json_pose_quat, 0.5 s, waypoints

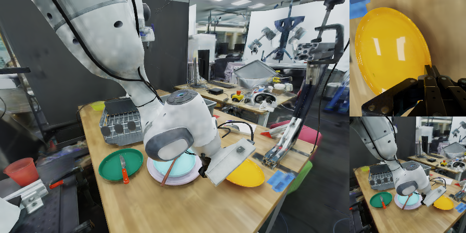R 620 -232 49, 43 -8 -90, -89 15 -44, 3. Camera 293 -439 447, 51 75 -43, 81 -58 -5
{"arm": {"position": [0.620, -0.232, 0.049], "rotation": [0.143, -0.629, 0.743, -0.175], "gripper": 0.003}}

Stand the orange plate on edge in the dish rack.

{"arm": {"position": [0.540, -0.076, 0.193], "rotation": [0.062, -0.632, 0.769, -0.073], "gripper": 0.000}}
